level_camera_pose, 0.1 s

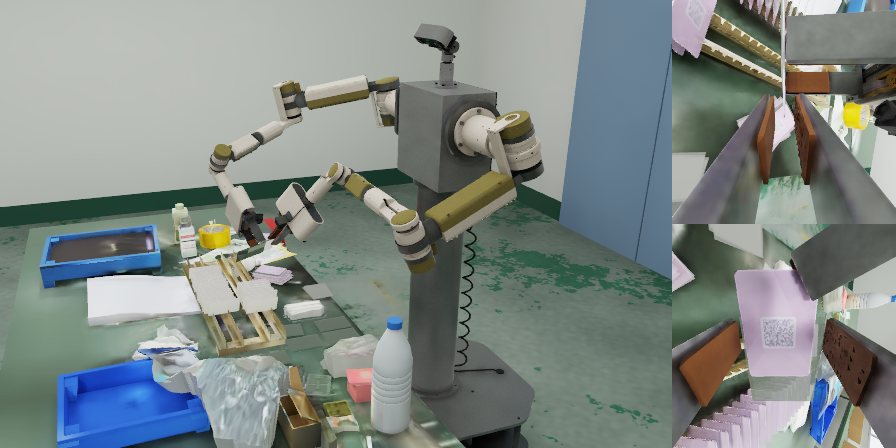R -232 728 1819, 49 61 -63, 23 -78 -58, 62. L -182 712 1820, -61 76 24, -50 -60 63, 14. Camera 880, 0 34 94, 100 0 0
R442682705549561437523422442062 L454678705439576524450440563014

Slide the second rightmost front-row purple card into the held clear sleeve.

R442682705549561437523422442051 L457678707439576524450440563014
